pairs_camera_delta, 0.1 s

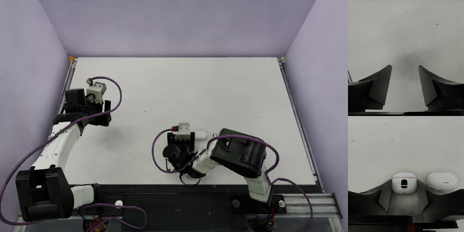R 28 90 1029, -1 -67 75, 100 -2 -1, 54. L -292 -1 956, 17 -22 96, 97 19 -13, 60. Camera 949, -1 -52 -86

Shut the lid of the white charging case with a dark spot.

R: position x=+1 y=-1 z=+2 rotation rx=+0.1 ry=-0.2 rz=-0.5 grip=-41 | L: position x=+0 y=+0 z=+0 grip=+1
